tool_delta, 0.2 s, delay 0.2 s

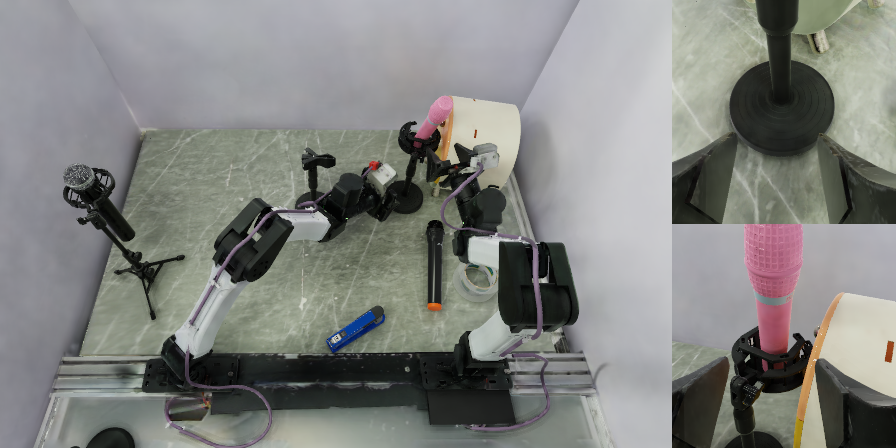R 265 708 633, -24 -29 93, 97 -1 25, 67. L 161 897 635, 78 23 58, 60 0 -80, 60. Camera 961, 2 86 52, 100 -2 0

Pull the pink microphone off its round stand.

R497502554500490504486 L510501554501505500499
